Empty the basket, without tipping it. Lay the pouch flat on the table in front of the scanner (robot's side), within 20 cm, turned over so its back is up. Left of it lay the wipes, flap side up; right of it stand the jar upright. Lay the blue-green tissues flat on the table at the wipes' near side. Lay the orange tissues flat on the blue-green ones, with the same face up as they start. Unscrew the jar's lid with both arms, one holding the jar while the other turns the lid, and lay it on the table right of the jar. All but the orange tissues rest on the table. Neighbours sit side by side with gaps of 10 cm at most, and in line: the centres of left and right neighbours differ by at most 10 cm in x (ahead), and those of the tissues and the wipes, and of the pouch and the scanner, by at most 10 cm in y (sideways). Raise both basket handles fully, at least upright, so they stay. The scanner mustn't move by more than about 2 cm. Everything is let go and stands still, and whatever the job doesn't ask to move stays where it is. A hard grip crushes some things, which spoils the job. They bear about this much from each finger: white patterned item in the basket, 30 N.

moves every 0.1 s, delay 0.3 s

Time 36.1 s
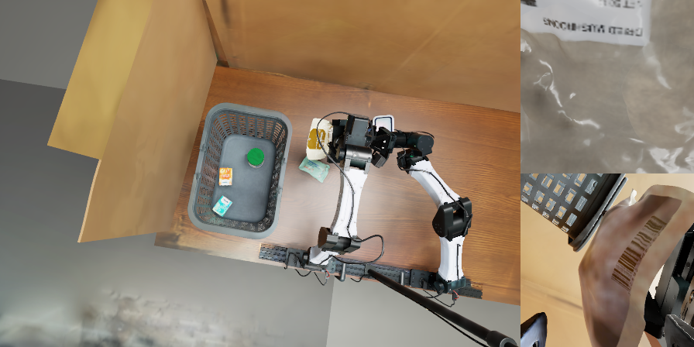C582 R585763320401486499512418444068 L563761322494587548501548412097

R487491497504500501500
R491491497504500501500
R494493497503499501500
R495493496503499501500
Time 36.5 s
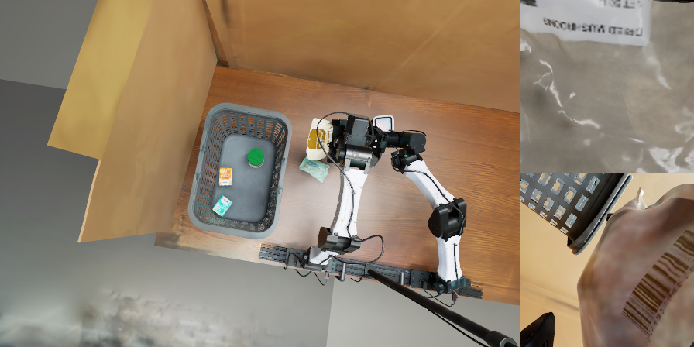C582 R580763321401486500512418444060 L563761322494587548501548412097

R495493496
R495494495
R495494496502499501495
R496495496502499501495
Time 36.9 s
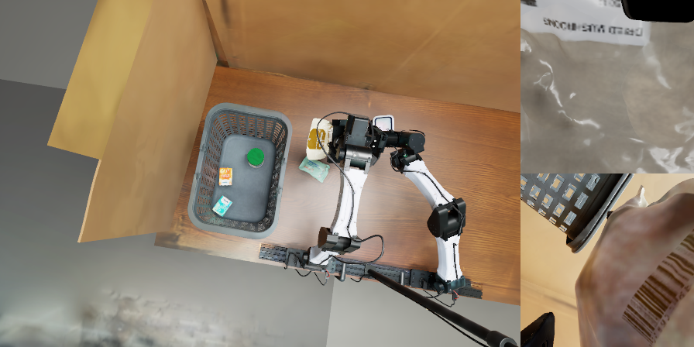C582 R579762321401485501512419442060 L563761322494587548501548412097

R499495498501499501493
R500498500500500500493
R501500500500500500493
R501498500500500500493
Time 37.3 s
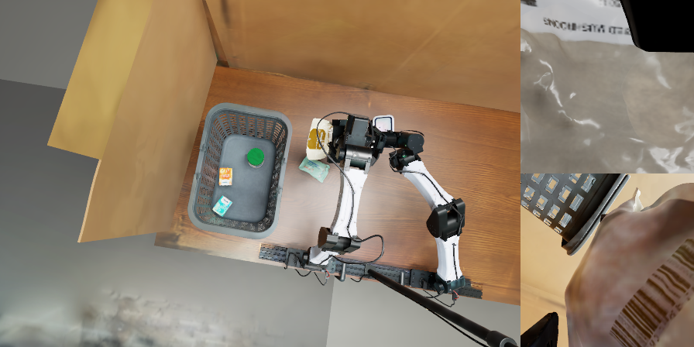C582 R577761320401485499513420441054 L563761322494587548501548412097

R501498499500500500493
R501497499500499500493
R501497499500499500493
R501497498501499500493
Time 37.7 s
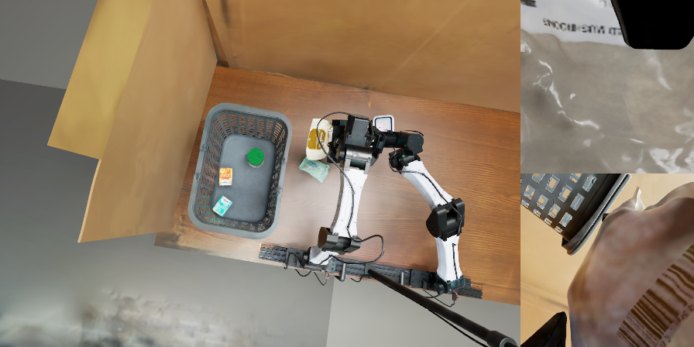C582 R577762320401485500513420441045 L563761322494588548500548412097

R501497498501499500493
R501497498502499500493
R501497499502500500493 L500501500500499500506
R501497498502500500493
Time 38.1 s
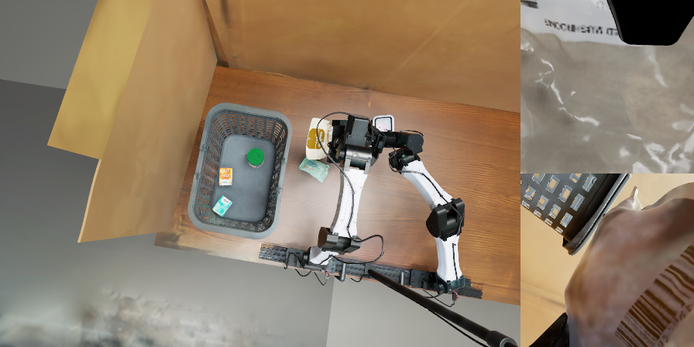C582 R577762320401485500513419442038 L563761322493588548500548412095

R501496498502500500493
R501496499502500500495
R501496499502500500495
R501497499502500500506
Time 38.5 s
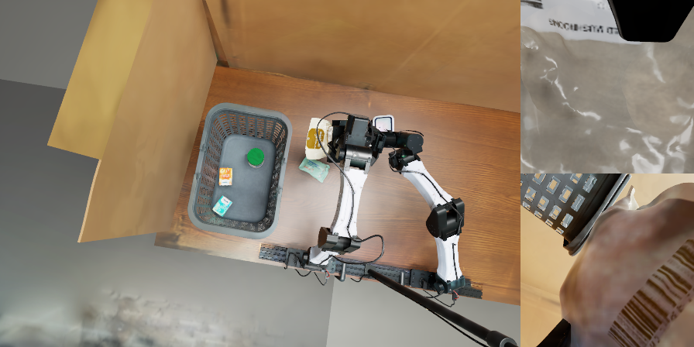C582 R577762320401485500513419443033 L563761322493588548500548412094

R501496499
R501497499
R500496498
R500497499
R500496499
